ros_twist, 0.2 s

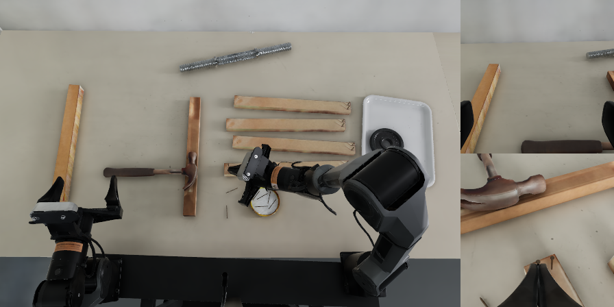R 249 -10 42, 32 75 -58, 91 -40 -2, 0. L 181 305 190, 96 3 -27, 2 -100 -5, 106. Camera 1 4 851, 34 -1 -94, -2 -100 0

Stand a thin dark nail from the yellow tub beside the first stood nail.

right_twist: {linear: {x: 0.004, y: 0.003, z: 0.000}, angular: {x: -0.02, y: -0.01, z: 0.00}}
right_gripper: {position: 0.000}
left_twist: {linear: {x: 0.000, y: 0.000, z: 0.000}, angular: {x: 0.00, y: 0.00, z: 0.00}}
left_gripper: {position: 0.106}
